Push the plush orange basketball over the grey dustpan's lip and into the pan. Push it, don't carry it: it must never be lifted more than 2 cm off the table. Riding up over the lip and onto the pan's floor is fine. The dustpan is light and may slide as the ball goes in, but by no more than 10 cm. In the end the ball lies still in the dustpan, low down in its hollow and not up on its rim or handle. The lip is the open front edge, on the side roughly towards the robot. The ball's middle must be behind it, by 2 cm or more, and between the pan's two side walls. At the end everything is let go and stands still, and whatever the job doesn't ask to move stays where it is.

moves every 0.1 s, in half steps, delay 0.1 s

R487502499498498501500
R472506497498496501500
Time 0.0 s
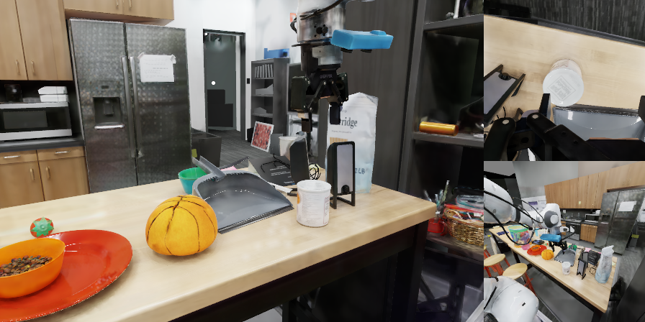C514 R540525403506600502423506436088e613441311

R438514492497488503500
R404520489497482503500
R364528486494472502500
R338532487494464502500
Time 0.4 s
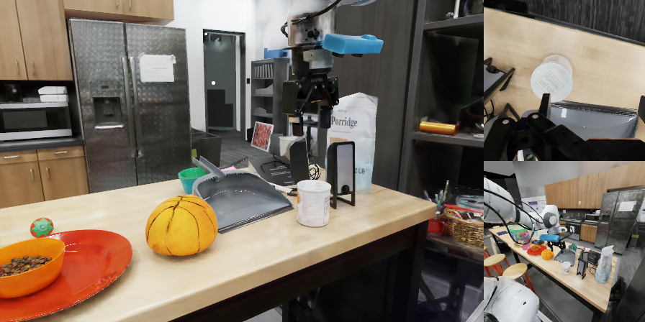C514 R533527401505600502427505432088e611440314

R321536489492456501500
R316540491492450501500
R314542492489446500500
R314544492489444500500
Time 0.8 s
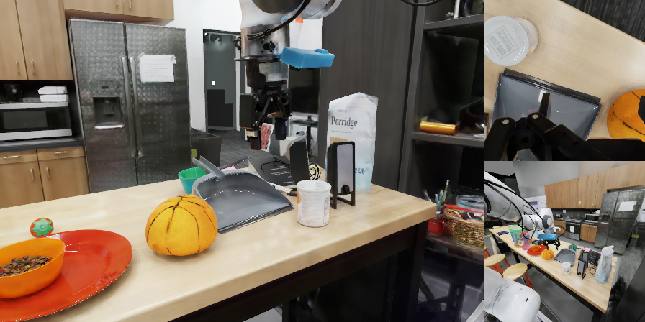C514 R510533397504600503443504418088e600437325

R312546493490444502500
R312546493492444501500
R313550495494448501500
R314552497496450500500
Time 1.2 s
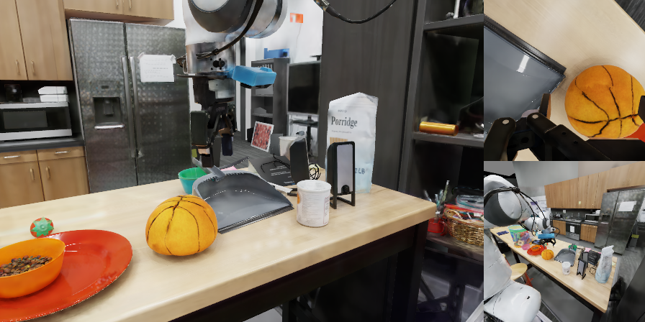C514 R485540393503600500468501405088e584439338

R322554500497456499500
R328556504499462498500
R351556507500474500500
R371552509500484500500
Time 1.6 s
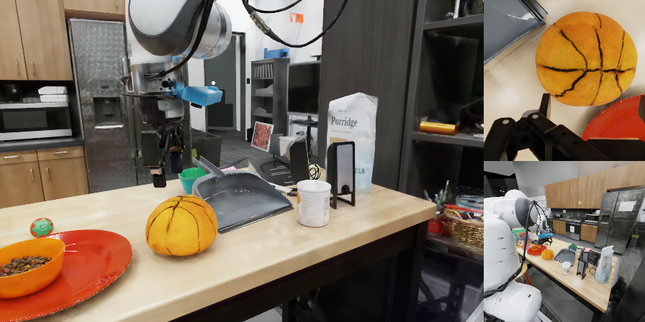C514 R462548390503600499488499401088e567445348

R405544512502492499500
R430534515
R453518513
R469506513
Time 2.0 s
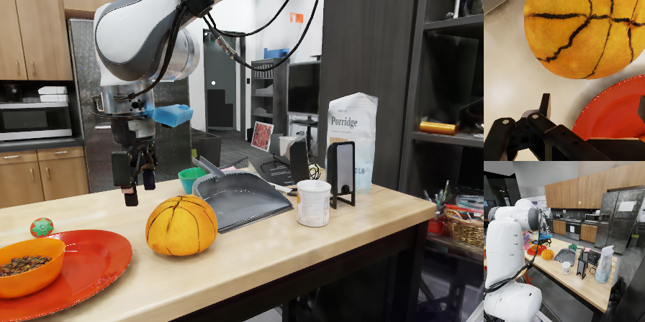C514 R450556389503600498494498400088e556452354

R479496511
R483492512
R485492511
R486494508
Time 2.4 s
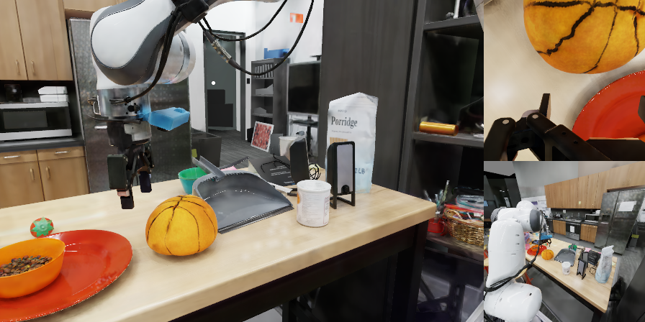C514 R448557390503600498494498400088e554453355

R490496507
R493500503
hold
hold
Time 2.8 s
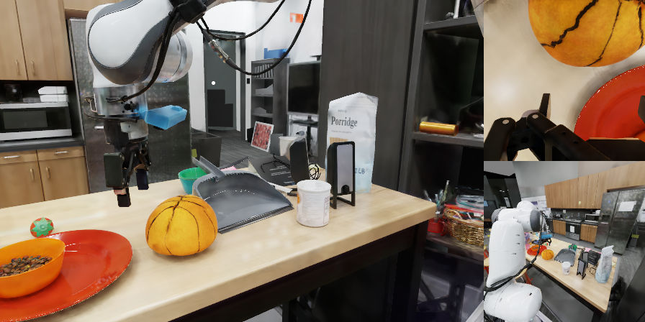C514 R446556391502600500493500400088e554454355

R504500498
R506498498
R506496498
R504496498
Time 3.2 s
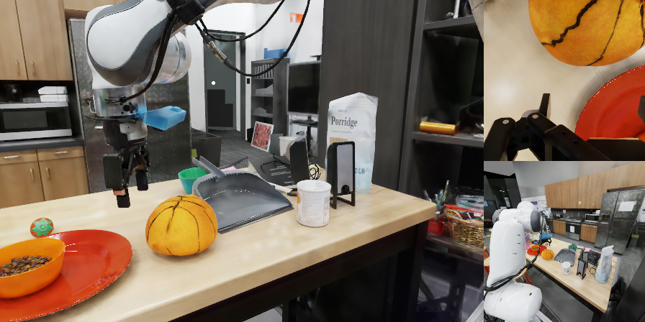C514 R446557391503600500493500400088e553454355

R504498498
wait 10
R504512500
R504526500
R510548504
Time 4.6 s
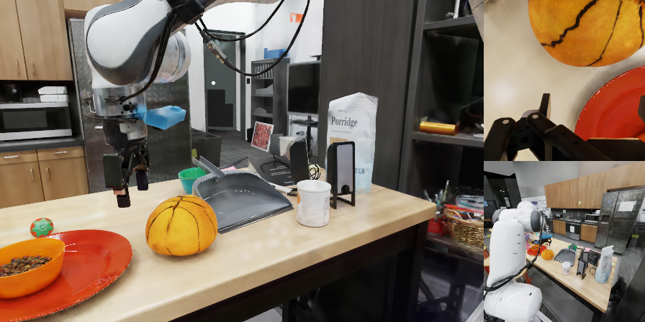C514 R447557391503600500493500400088e553454355

R515570509
R518578512501498502500
R520580516
R524568510
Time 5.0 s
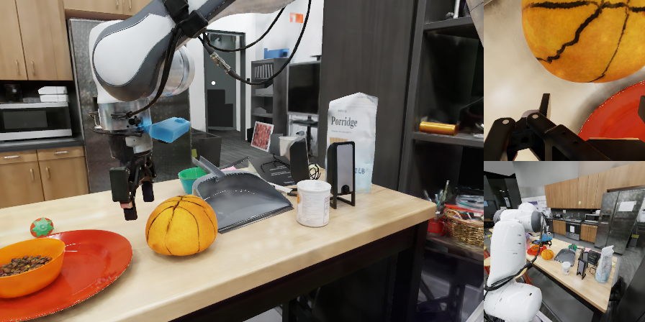C514 R450564390506600499494499400088e553455356

R526554504
R530538494501490502500
R533524486502482499500
R543514478501468497500
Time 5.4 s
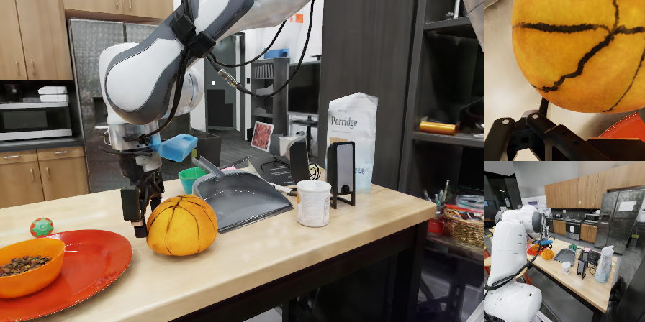C514 R454572390507600498495499400088e552455357

R551508467501456493500
R563508464502448490500
R573508462503444488500
R584508467503444488500
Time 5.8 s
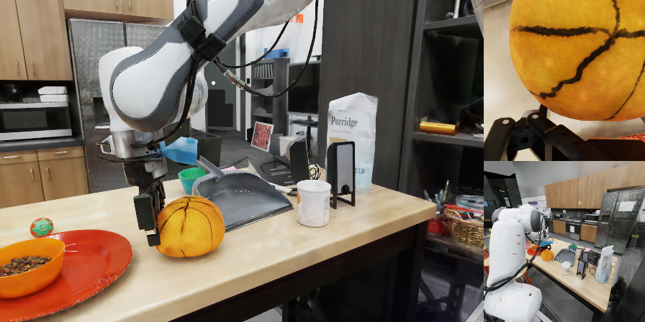C514 R459574385511599501515499401088e554453355

R591508468504442485500
R596506476505442487500
R600506484505442487500
R600504494506442489500
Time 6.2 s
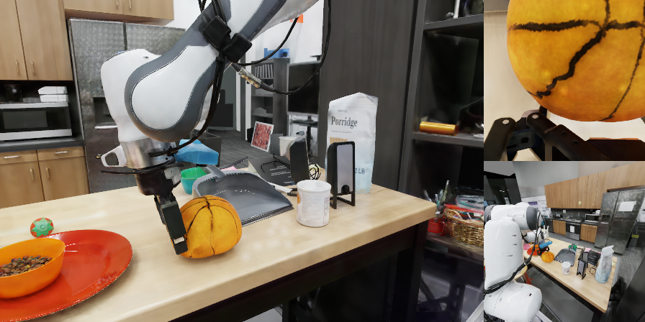C514 R470575381518598508542499409088e559449351

R599504503506440493500
R593506519505440496500
R591506529504440498500
R582506545504440498500
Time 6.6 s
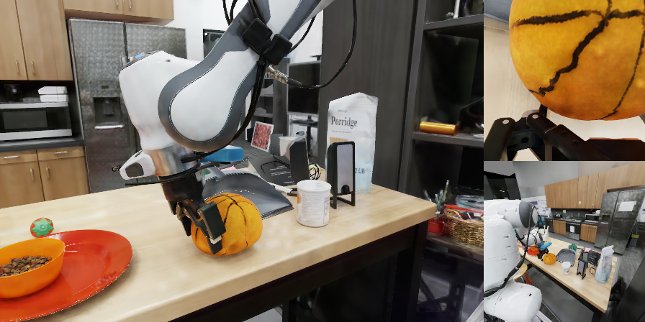C514 R483575382521596517566498425088e565445347

R576506557503440501500
R565502566501444502500
R556500570502448504500
R544498573502452504500
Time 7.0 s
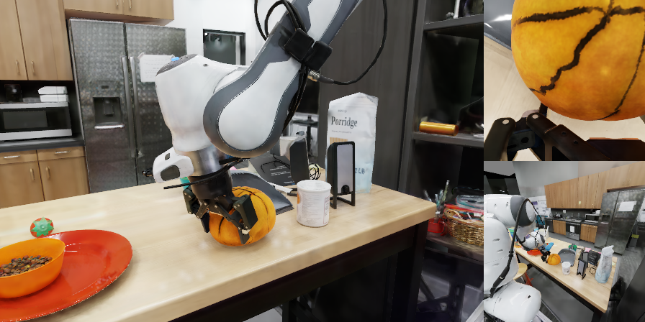C514 R493575390518595524584498446088e572442345

R534496570500454504500
R525494568500454504500
R518492568500456504500
R512490569500456504500
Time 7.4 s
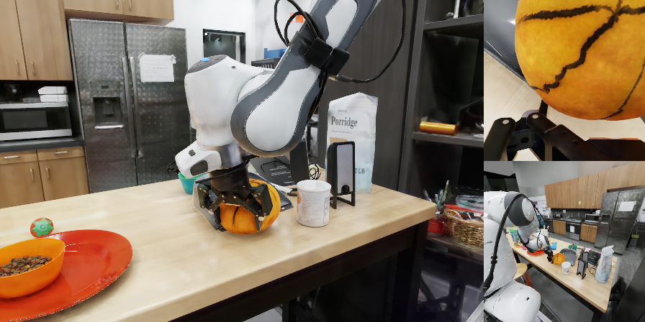C514 R498575400513595527594497465088e576441345

R507490569499458507500
R503492568499458507500
R501494569499458507500
R497496569498458505500
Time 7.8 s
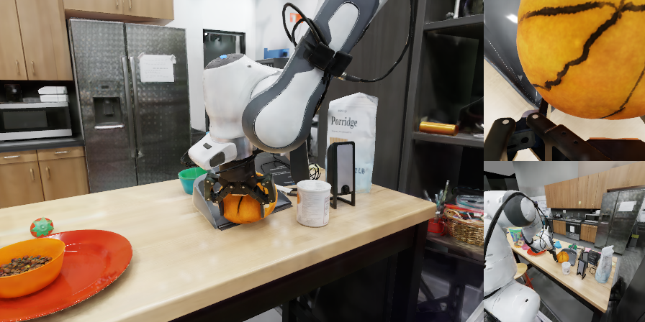C514 R500573410507595529599497484088e577441346

R493500570498460505500
R487502562498466505500
R480506556498470505500
R478508540496480506500
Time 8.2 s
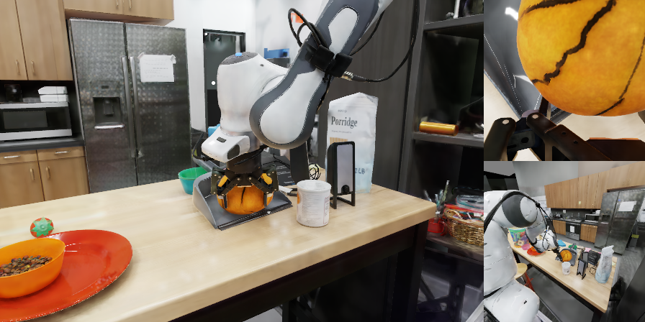C514 R501572419503595530600497502088e578441348

R477510527496488506500
R478510516496494506500
R479508511497496508500
R481508510497496508500
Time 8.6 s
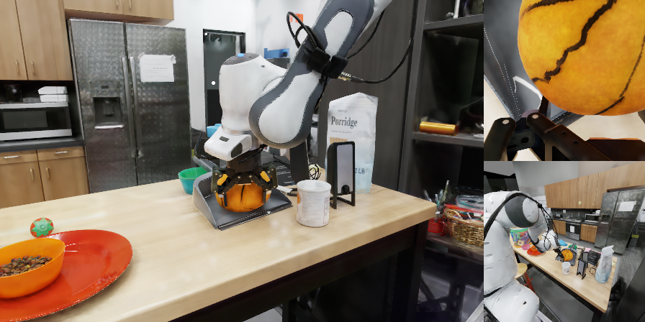C514 R501572422501595530600496508088e577441350

R481508510497496508500
R486508508496498506500
R491506508
R493504505
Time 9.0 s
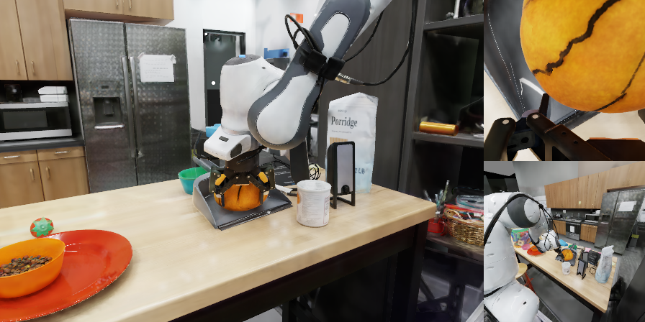C514 R499573423498596529600499509088e577442351

hold
hold
hold
R501498497
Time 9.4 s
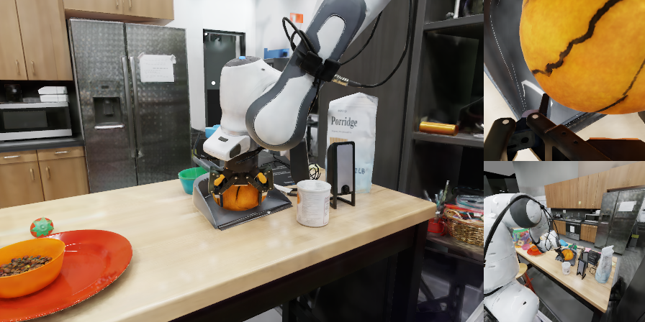C514 R498573424498596528600500510088e576442351

R503498497
R503498497
R503498497
R503498497
R503498497
R503498497
R503498497
R503498497
R503498497
R503498497
R503498497
R503498497
R505486481
R507476465
R507438445
R512404432
R516374435
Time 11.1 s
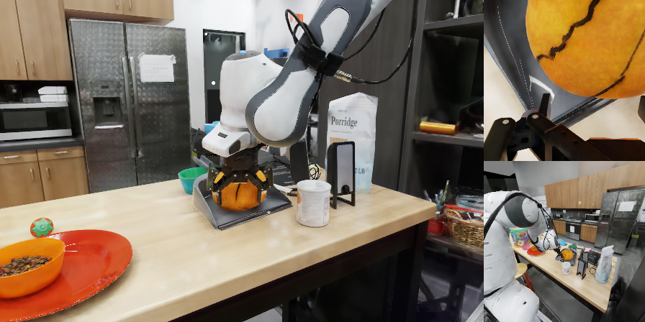C514 R497570420496596528600501509088e579441348

R520358444
R521372458
R521392472
R518436481
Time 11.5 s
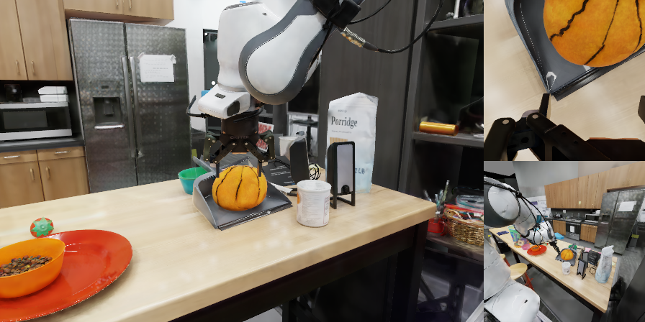C514 R498550413496596529600501510088e588437335

R513472490
R509496496
R506506498
R506508498
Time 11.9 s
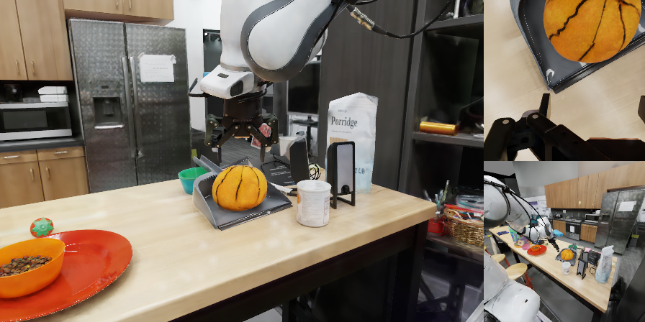C514 R499543411496595530600501510088e593437330

R504506498
R502504499
hold
R496502502
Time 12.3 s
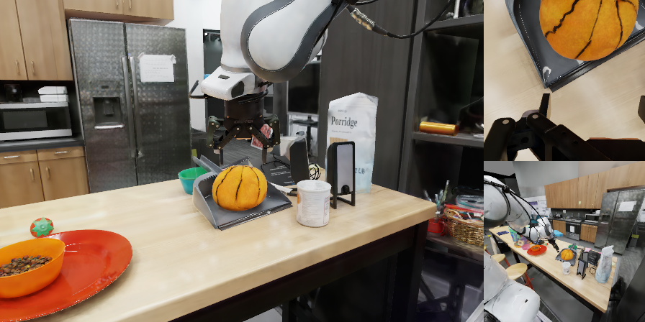C514 R500544411497596529600500510088e593437330

R495500504
R495500504
R495498504
R495498504
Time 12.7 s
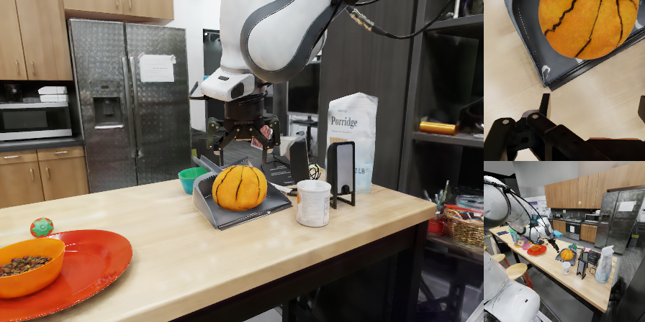C514 R500544410498596528600499510088e593437331

R497498503
hold
hold
hold
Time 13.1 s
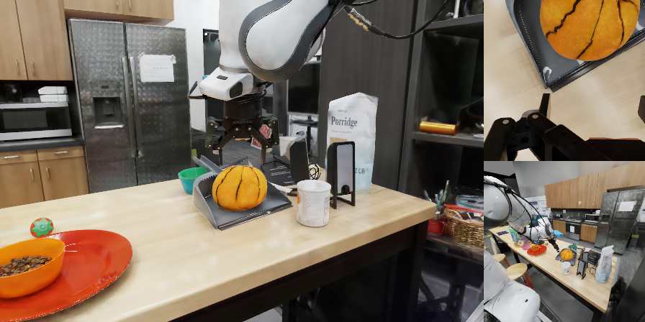C514 R499544411498596528600500509088e592437331

hold
hold
hold
hold
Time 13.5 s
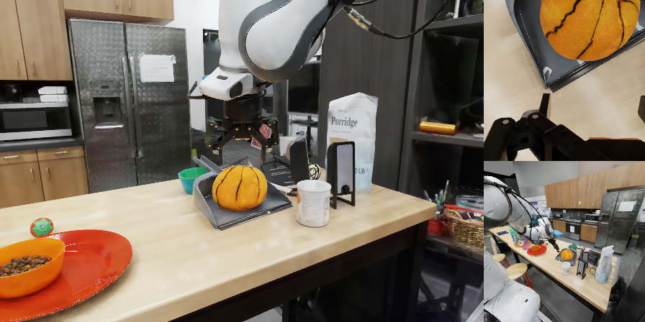C514 R499544411498596528600500509088e592437331

hold
hold
hold
hold
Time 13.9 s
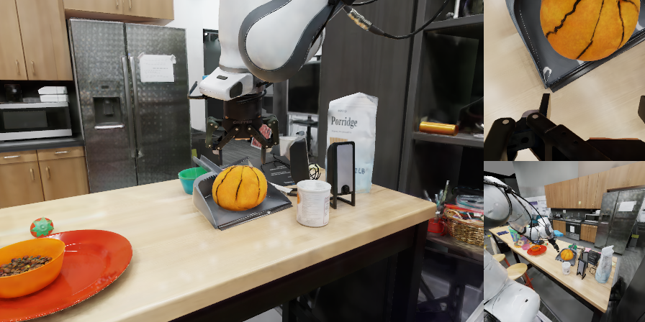C514 R499544411498596528600500509088e592437331

hold
hold
hold
hold
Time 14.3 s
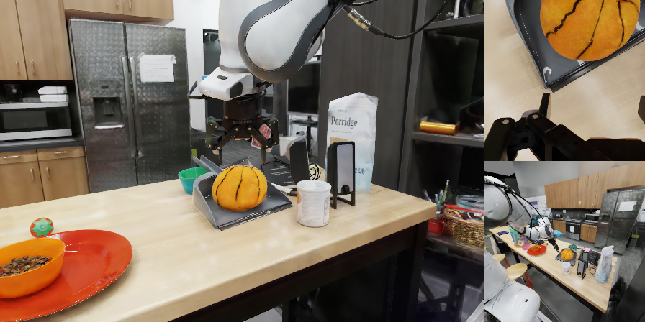C514 R499544411498596528600500509088e592437331

done
